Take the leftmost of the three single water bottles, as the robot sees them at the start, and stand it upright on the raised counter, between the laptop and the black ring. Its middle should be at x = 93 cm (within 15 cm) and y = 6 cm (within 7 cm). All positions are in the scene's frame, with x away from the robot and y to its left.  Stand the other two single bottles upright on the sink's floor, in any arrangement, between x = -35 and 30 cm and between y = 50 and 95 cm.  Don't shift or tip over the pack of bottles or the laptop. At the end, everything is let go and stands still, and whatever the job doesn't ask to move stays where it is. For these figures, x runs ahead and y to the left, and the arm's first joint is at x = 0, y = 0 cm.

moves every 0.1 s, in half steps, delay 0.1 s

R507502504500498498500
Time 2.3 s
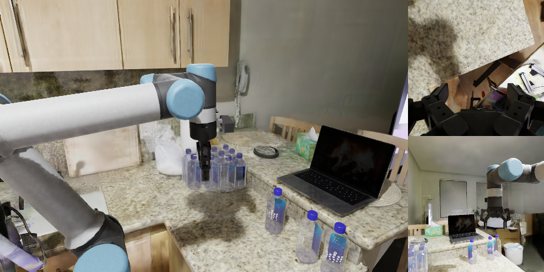C519 R502589418502600500508500400085

R527506517505492497500
R554514533508482494500
R583522550512474491500
R604528563514466485500
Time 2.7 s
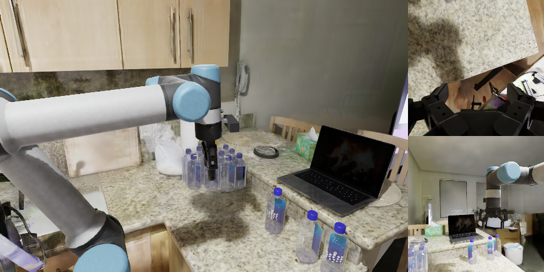C519 R508590422505600504515503401085

R619536573517460481500
R626542576515456479500
R630548577516454477500
R626550576512452474500
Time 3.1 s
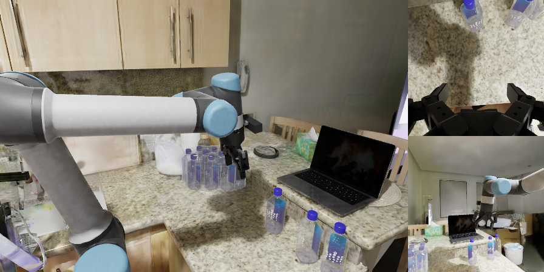C519 R530596435515598516540509409085

R619550571513452472500
R606550564511456472500
R590546554508462473500
R572542543505468477500
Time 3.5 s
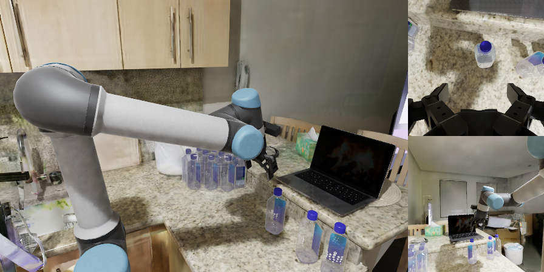C519 R551603448526592529565506424085

R552534533504474482500
R530524519502484490500
R510516509500494498500
R500510500
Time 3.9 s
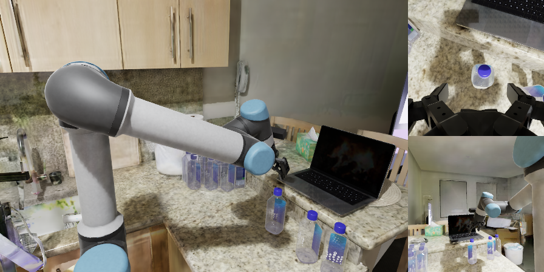C519 R560608453531588536576500435085

R498506500
R498504500
R498504500
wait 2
R515524508
R546572525
